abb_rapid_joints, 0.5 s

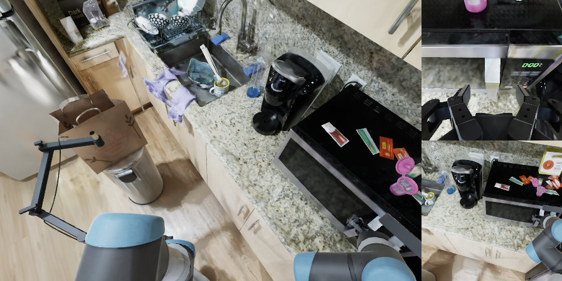R joints -238 -94 112 -141 -65 -34, 493 -336 257, 61 -18 -77, -29 -96 0, 65. Camera 163 -30 917, 42 29 -86, 57 -82 0
MoveAbsJ [-237.8,-94.0,112.5,-140.9,-65.1,-33.6], vmax, fine, tool0;
g_MoveTo 65.2;

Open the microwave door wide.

MoveAbsJ [-235.7,-88.9,112.8,-146.9,-65.8,-31.9], vmax, fine, tool0;
g_MoveTo 43.1;
